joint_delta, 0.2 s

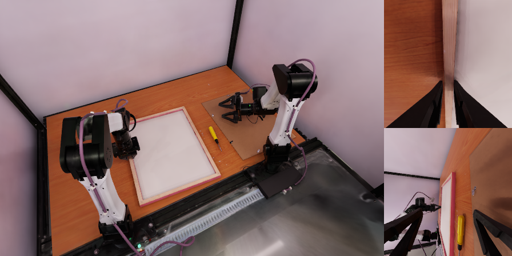R joints -22 103 28 29 -70 37, 329 -269 75, 58 78 -24, -2 -29 -96, 86. L joints -19 104 62 -44 -2 -15, 303 205 25, 6 1 -100, -7 -100 -2, 18. Camera -250 178 782, 59 -29 -76, -44 -90 0

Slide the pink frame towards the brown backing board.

R500500500500500500501 L502504484517507503499
